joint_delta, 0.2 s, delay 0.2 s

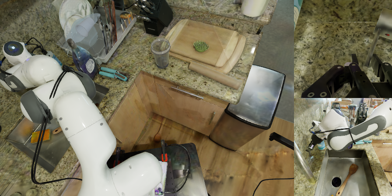R joints 22 58 26 -67 -13 162 -16, 696 597 281, 38 55 -74, -82 58 1, 30. Camera -30 -154 983, 49 7 -87, -12 -98 -15

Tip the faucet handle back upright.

R501495497491499503504499
